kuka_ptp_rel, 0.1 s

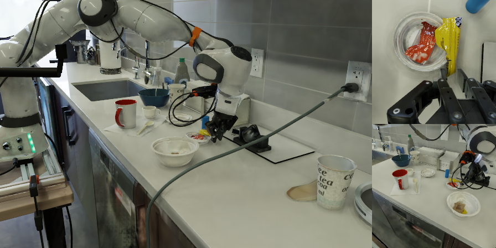R joints -15 55 -32 -73 46 104 28, 599 -350 24, 4 38 -92, 99 8 8, 25. Camera -41 -1238 451, 47 82 -33, 87 -50 0

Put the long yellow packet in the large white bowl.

GRIP(21.7)
